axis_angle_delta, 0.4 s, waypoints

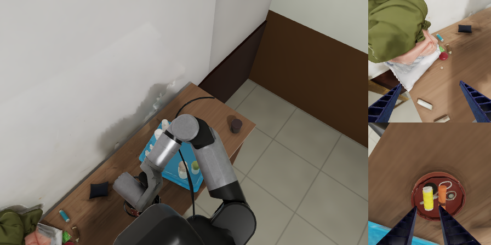R 282 -72 49, 0 0 -100, 64 76 0, 41. L 245 402 204, 73 -35 -59, -43 -90 0, 103. Camera 25 -61 1063, 37 -34 -87, -70 -71 -2

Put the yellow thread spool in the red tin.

right position: 0.8 0.6 2.2; rotation: -0.61 -0.73 -0.31 0.6; gripper: 7.0
